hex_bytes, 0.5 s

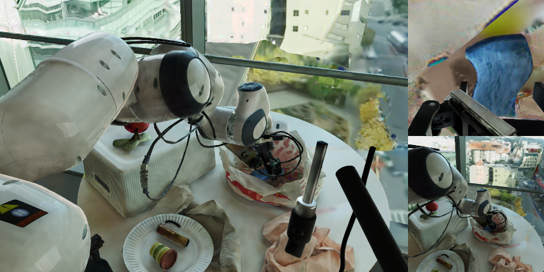R 210 691 866, 24 96 12, -46 0 89, 80. Camera 714, 0 53 85, 100 0 0

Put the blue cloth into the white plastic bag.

7997B646A8087F77FB008
